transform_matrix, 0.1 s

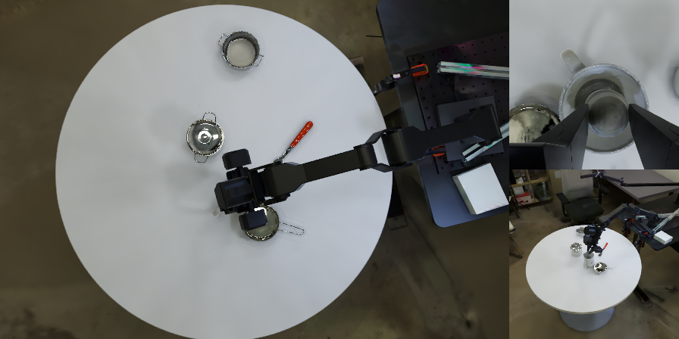R 598 58 135, 42 4 -90, 10 -100 1, 27. Camera 546 57 1468, -1 -3 -100, -99 17 0
matrix: 0.900 0.099 0.425 0.598 0.092 -0.995 0.037 0.058 0.426 0.006 -0.905 0.135; gripper: 0.027

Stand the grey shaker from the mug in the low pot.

matrix: 0.886 0.092 0.455 0.592 0.084 -0.996 0.038 0.055 0.456 0.005 -0.890 0.183; gripper: 0.024
